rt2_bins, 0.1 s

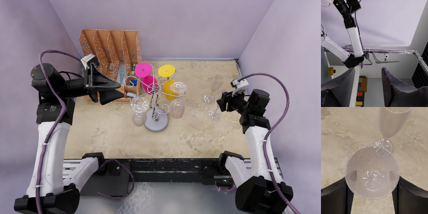R 299 -309 194, 86 28 -43, 33 -94 3, 51. L 175 141 454, 23 -97 0, 5 1 100, 40. Camera -112 11 856, 48 -1 -87, -1 -100 0

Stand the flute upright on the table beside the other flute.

0 128 128 127 128 128 128 145 128 128 128 128 128 128 141
